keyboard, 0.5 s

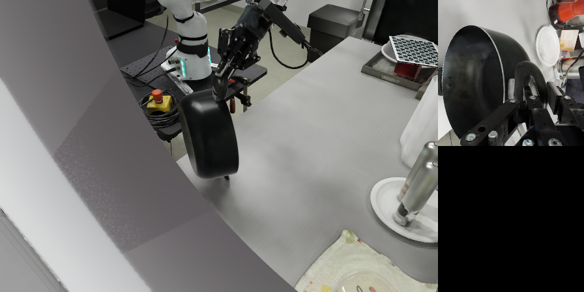R 10 406 713, -52 69 -50, -69 -68 -22, 14. Camera 783, 0 67 75, 100 0 0

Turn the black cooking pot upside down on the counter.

> d57 f11 w25 k1 q1 x14
